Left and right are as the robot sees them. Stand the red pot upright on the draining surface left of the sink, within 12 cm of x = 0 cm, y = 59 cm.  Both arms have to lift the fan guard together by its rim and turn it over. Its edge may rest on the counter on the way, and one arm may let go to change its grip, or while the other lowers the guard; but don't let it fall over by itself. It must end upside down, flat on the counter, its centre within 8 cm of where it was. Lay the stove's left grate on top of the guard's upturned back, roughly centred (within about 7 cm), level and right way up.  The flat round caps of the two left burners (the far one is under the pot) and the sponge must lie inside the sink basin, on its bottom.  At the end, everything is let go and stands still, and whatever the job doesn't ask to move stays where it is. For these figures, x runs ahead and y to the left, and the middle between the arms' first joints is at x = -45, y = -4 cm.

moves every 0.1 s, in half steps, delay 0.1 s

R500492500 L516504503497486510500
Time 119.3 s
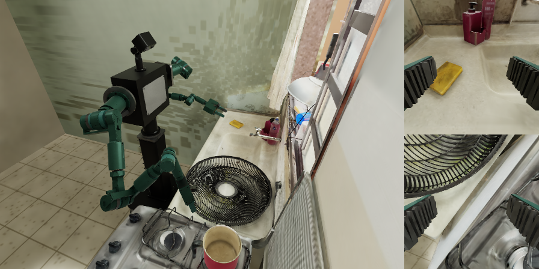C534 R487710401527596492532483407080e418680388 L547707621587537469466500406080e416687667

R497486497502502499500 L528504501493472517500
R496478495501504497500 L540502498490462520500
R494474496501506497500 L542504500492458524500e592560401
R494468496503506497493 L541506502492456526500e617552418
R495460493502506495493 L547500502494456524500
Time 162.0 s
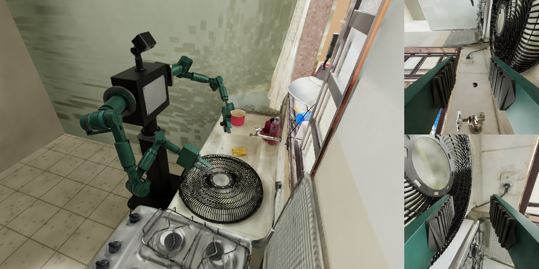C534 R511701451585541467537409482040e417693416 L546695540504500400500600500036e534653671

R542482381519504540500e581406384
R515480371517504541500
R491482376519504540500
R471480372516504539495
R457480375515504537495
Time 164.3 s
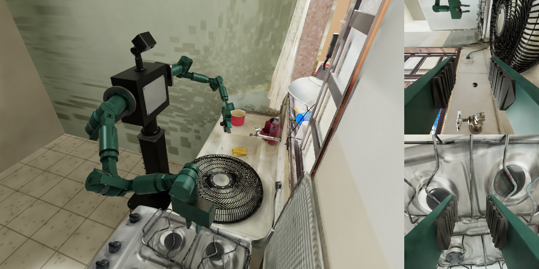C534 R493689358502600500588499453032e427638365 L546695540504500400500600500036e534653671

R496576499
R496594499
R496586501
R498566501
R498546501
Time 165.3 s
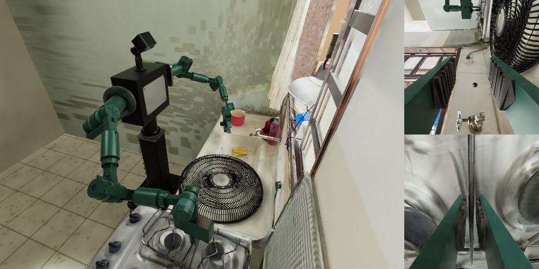C534 R492713358501600500588499453009e424647367 L546695540504500400500600500036e534653671

R500500500500500500494
R500500500500500500494
R500500500500500500494
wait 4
R500474500
R500450500
R502446512
R510442522499498498494
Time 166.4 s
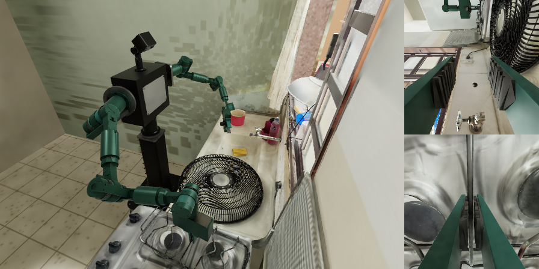C534 R491709359499600501589501454007e425646367 L546695540504500400500600500036e534653671

R521468552500494500494
R530488576500492500494
R537498604500490500494
R542500617500488500494
R547500624500488500494
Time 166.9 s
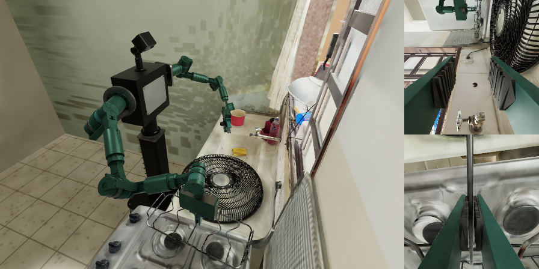C534 R497703377499600500591501459007e433647372 L546695540504500400500600500036e534653671

R545502626503488501494
R545500626503488501494
R545500624501486502494
R547500624500488500494
R545500626502488499494
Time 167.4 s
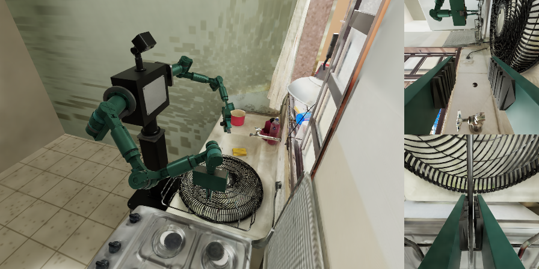C534 R509703410498600500595502469007e450651390 L546695540504500400500600500036e534653671

R545502626503488501494
R545502626501488502494
R544516622500488500494
R540532617500490500494
R535544604500492500494e528508594
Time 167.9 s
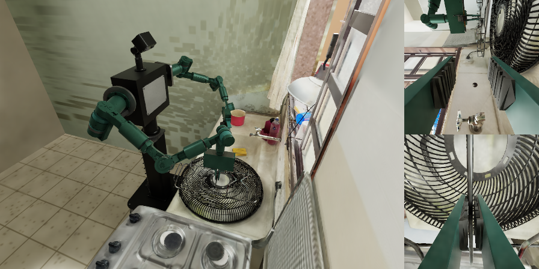C534 R521708445496600501598504480007e464651414 L546695540504500400500600500036e534653671

R533548590e518508585
R518548557
R509546524
R503534509
R499526503
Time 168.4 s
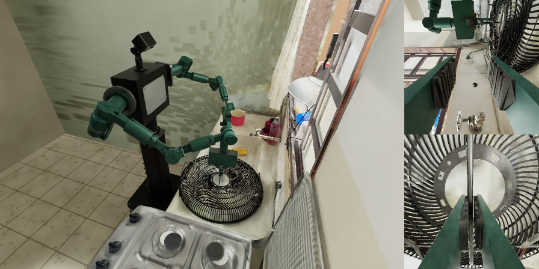C534 R526719458497600501598503482007e467653428 L546695540504500400500600500036e534653671

R501512502
hold
hold
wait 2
R500500500500498500522
R500500500500498500522
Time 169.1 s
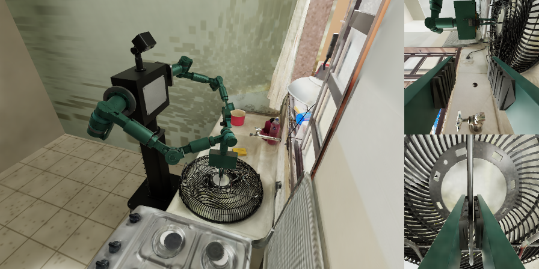C534 R527720458497600501598503483012e466654429 L546695540504500400500600500036e534653671

R500500500500500500515
hold
hold
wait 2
R500476500
R500452500
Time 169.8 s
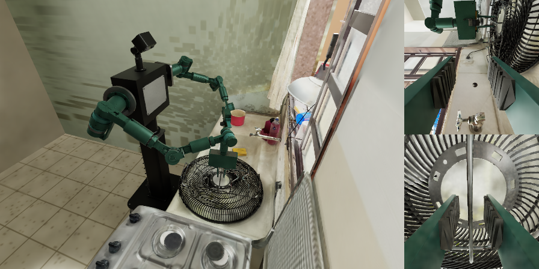C534 R526720458497600501599503483027e467653428 L546695540504500400500600500036e534653671

R495436491500504500500
R492428484500508500500
R479450461500522500507
R468466439500534500507
R455480416498542501510
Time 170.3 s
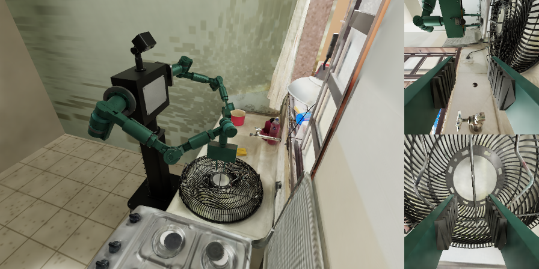C534 R523703451498600502595502468034e466651420 L546695540504500400500600500036e534653671

R450486408498548501508
R448488402500550500511
R446486403500550500508
R446486404498550501510
R448486404498548501507
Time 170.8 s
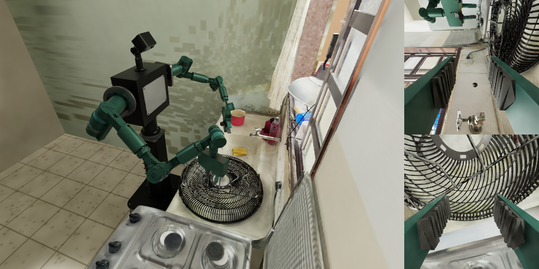C534 R511699429499600502573502432051e456657404 L546695540504500400500600500036e534653671

R446486404498550501510
R446486404497550499508
R446486404497550499511
R446484403498550501508
R446488404500550500508
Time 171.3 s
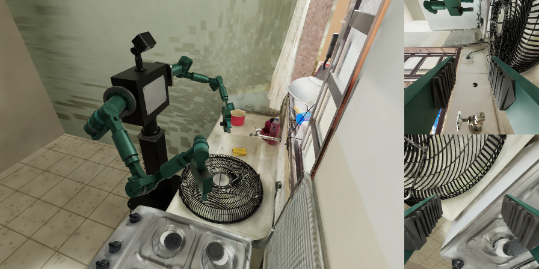C534 R497695404500600501534501406069e444660389 L546695540504500400500600500036e534653671

R446492404500552500506
R447500406498550501506
R448504408498548501500
R446510409498550501500
R445516407498552501500
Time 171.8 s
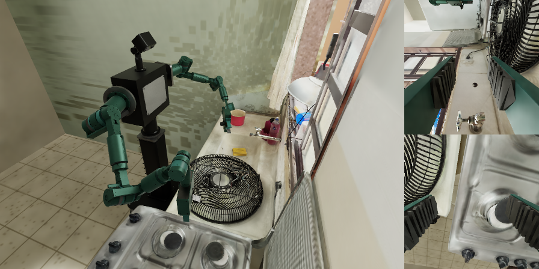C534 R482695376501600501482501402079e428662377 L546695540504500400500600500036e534653671

R448518415498546501500e439500467
R453518423500540500500e445498471
R468530448500526500500
R484542474498514501500
R493538492500506500500
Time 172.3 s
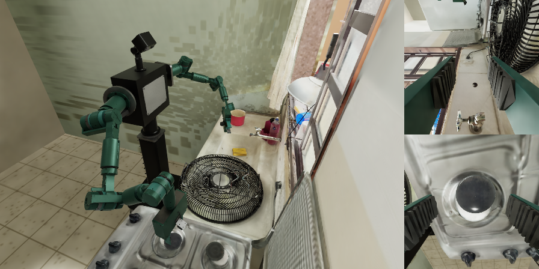C534 R472702359501600500453500411079e416664372 L546695540504500400500600500036e534653671

R497528499
R500516500
R500506500
hold
hold
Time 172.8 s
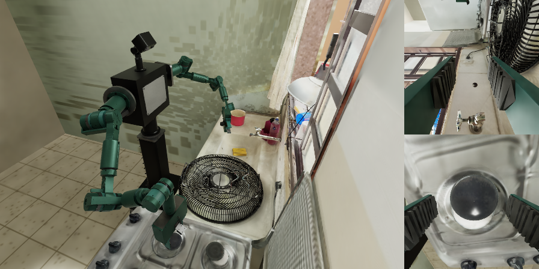C534 R472706359501600500452501412079e414667373 L546695540504500400500600500036e534653671

hold
R491514499
R482526498
R487532500
R494534502
R498526501
R500518500
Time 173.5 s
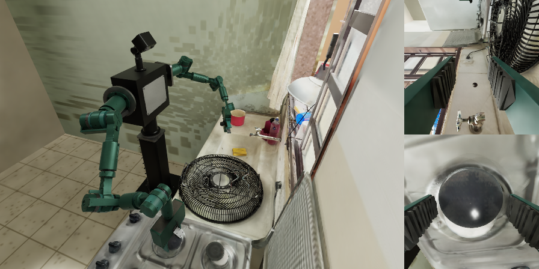C534 R470713359501600500452501412079e411670374 L546695540504500400500600500036e534653671

R500508500
hold
R500500500500500500488
R500500500500500500488
R500500500500500500494
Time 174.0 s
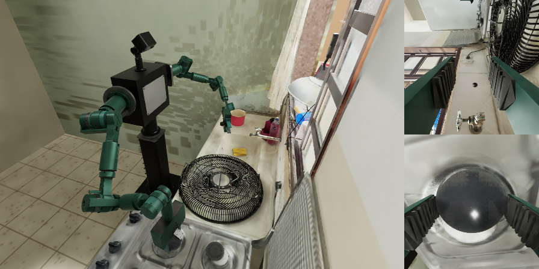C534 R470714359501600500452501412073e411670374 L546695540504500400500600500036e534653671

R500500500500500500494
R500500500500500500494
R500500500500500500504
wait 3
R501476504
R503452508
R509442520500492500500
R515438531500486500500
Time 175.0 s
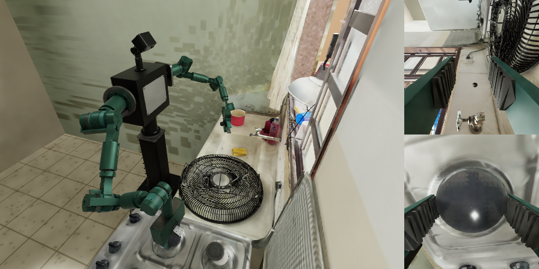C534 R469709361500600501453501412073e412669374 L546695540504500400500600500036e534653671

R526454554500472500500
R537470574499458498500
R543478584500450500500
R544478588500450500500
R545480590500450500500
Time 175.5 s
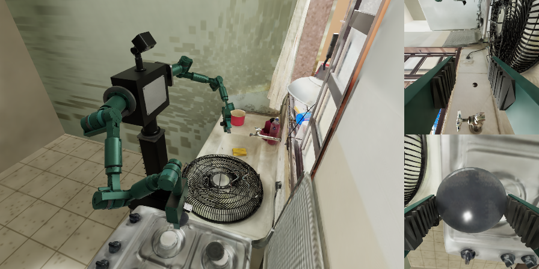C534 R478699378500600500485500401073e423664376 L546695540504500400500600500036e534653671

R545480590500450500500
R547482594499448498500e557482528
R546486598499448498500e556482533
R547490602500448500500 L488500479
R548492604502448499500 L476500458
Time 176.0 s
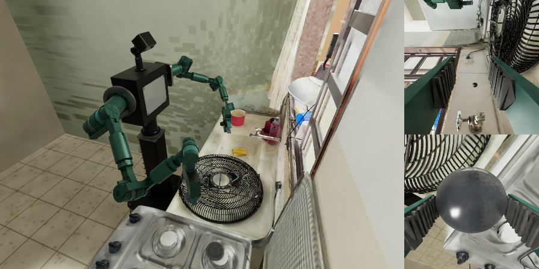C534 R491695406500600500538500408073e440660386 L546695539505501400501600501036e534655669

R549496606502450499500 L462500431
R551500611500450500500 L450500409
R549504612500450500500 L442500398
R550502616499448498500 L439500390
R551502618499448498500 L439500388
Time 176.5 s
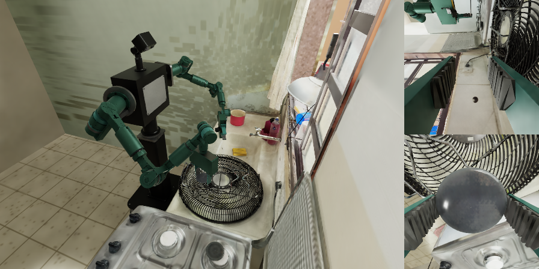C534 R502695432500600500574500432073e454657401 L534695518504500400501600500036e532663657

R551502618500450500500 L437500391
R548502615500450500500 L448500408
R548502617502450499500 L454500421
R543502601502456499500 L468498446
R537500586500462500500 L483500470
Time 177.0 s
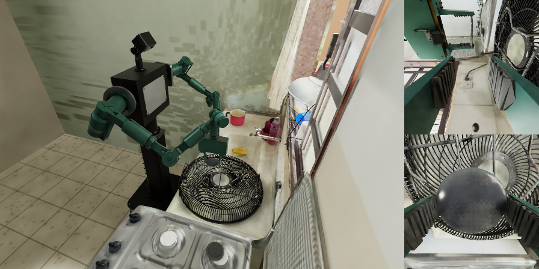C534 R515696462500600501596500473073e466650422 L521695494504500400501600500036e526674637

R525500557500476500500 L491500486
R515498535499486498500 L499500496
R505500515500494500500
hold
hold
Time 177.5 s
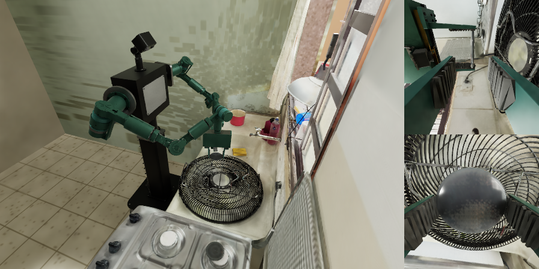C534 R520697473500600500599500489073e470646432 L520695491504500400500600500036e524675633

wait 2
L496500484
L493500469
L492500454
L496498446
L496498446
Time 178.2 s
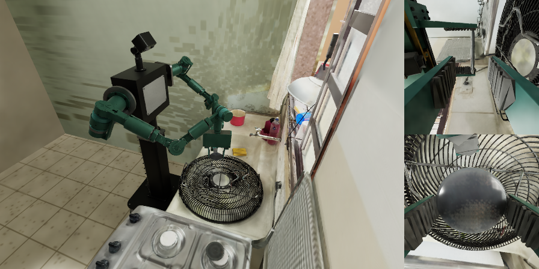C534 R520697473500600500599500490073e470646432 L519695482504500400500600500036e523675626

L499498451
L500498466
L499498479
L499500492500500500464
L499498498500500500464
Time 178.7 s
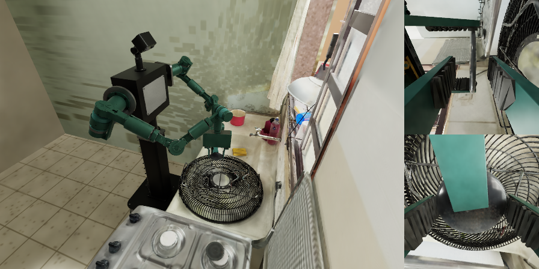C534 R520697473500600500599500490073e470646432 L519695475504500400500600500031e522673617

L500500500500500500473
L500500500500500500485
R500500500500500500490 L500500500499500503495
R500500500500500500504 L500500500499500503495
L500500500501500502495
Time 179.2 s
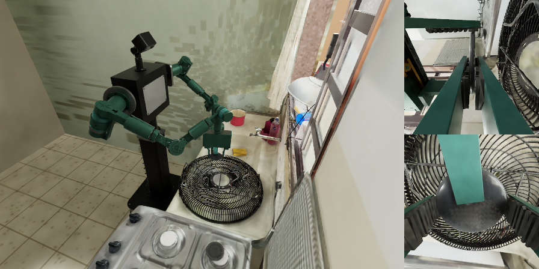C534 R519697473499600500599501490073e470646432 L519695475504500400501600500005e522673617

hold
hold
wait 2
R500500500500500500514
R500500500500500500507
hold
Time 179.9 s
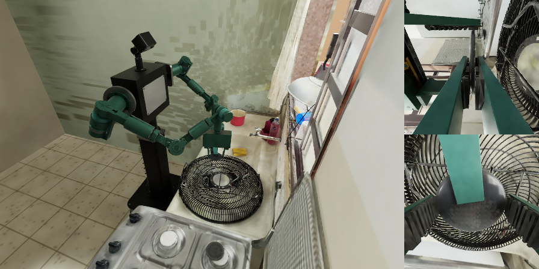C534 R519697473499600500599501490077e470646432 L519696475504500400499600500005e522673617

hold
hold
hold
R498478494
R495456487
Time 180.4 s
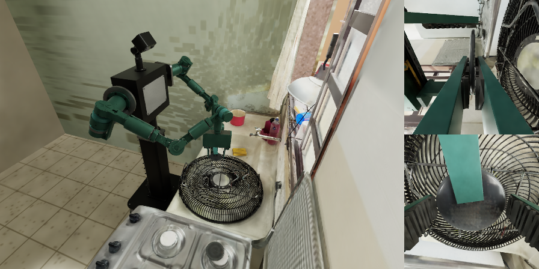C534 R519695473500600500599500490079e470645431 L519696475504501400500600501005e523672618

R495456470499510498500 L511504519504500501495
R496468453499518498500 L524508538509500501495
R494488425500534500500 L545514567517500500495
R492502407500546500500 L555516587522500501495
R490508395499550498500 L566520600526498501495
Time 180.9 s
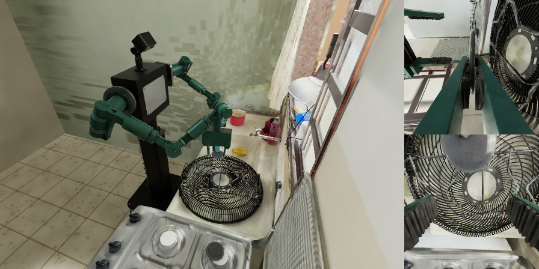C534 R518687458501600500594499467079e469644422 L526698488503512401499599512005e529666629

R491510397501550497500 L569522603528498501495
R492508395502552499500 L570518605525500499495
R491508393500552500500 L568518605525500499495
R489508393499552498500 L571520604527498499495
R489508393499552498500 L571522602527498499495
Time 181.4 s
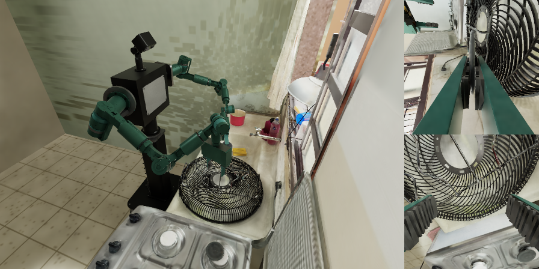C534 R517689433503600501571498430079e462649407 L541704512503534406497594533005e541648645

R489508393501552497500 L568540588529500498495
R489508393501552497500 L563558575532500499495
R491508393500552500500 L554580549532502499495
R491506393500552500500 L546598526532502499495
R490506395499554498500 L531610504531502497495
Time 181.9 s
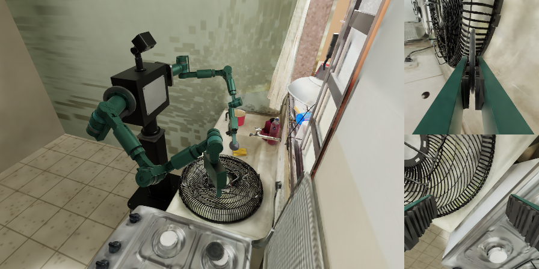C534 R515691405505600499530498405079e454651393 L556721532503559419495581559005e547624638

R490508395501554497500 L524616489529502498495
R492508401501550497500 L517612488526502501495
R495508402499550498500 L514604484523502500495
R497510408499552498500e493494488 L509584484515502499495
R498512411501552497500e497494492 L502562482506502500495
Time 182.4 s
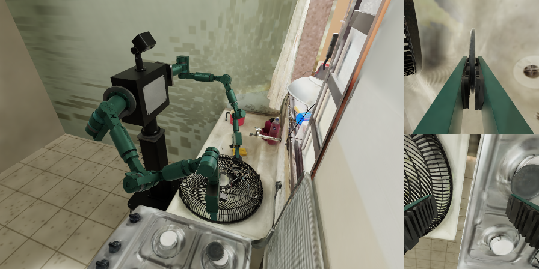C534 R513693379506600497481498402079e448649385 L563749529503576435496565576005e540630607

R500516417502552499500 L504542488e469542460
R501516419500552500500 L504528492e476530468
R505514424499550498500 L496514495
R505514424501552497500
R500528447501536497500
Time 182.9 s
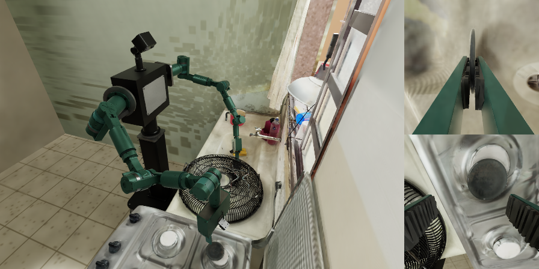C534 R513698357505600496437499423079e448646384 L563758527502578437496563577005e534639599

R501538468499520498500
R503534486500508500500
R499532498 Le493498486
R501518502 Le493498486
R500504500
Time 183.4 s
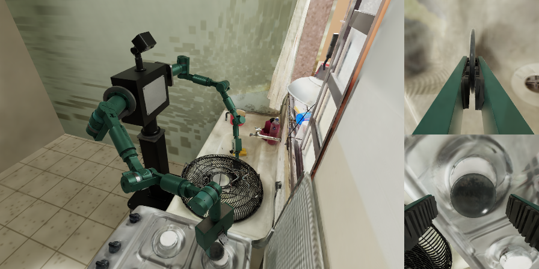C534 R514705350505600495426500433079e449645384 L563759528502578437496563578005e533639598

hold
hold
hold
hold
hold
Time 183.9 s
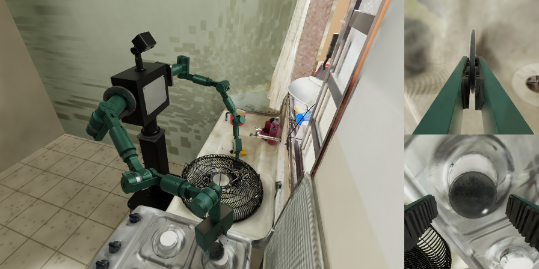C534 R513706350505600495426500433079e449646384 L563758528502578437496563578005e533639597

hold
R499514498 L500500500500500500531
R496528495 L500500500500500500531
R497534497 L500500500500500500523
R500532500 L500500500500500500512
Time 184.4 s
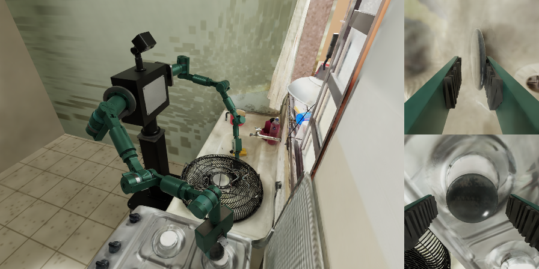C534 R513710349505600494426500433079e448647384 L563758528502578437496563577034e534637598

R500524500 L499482509
R500516500 L500464517
R500508500 L504440524e523428511
L503426531e526412518
R500500500500500500487 L504428528
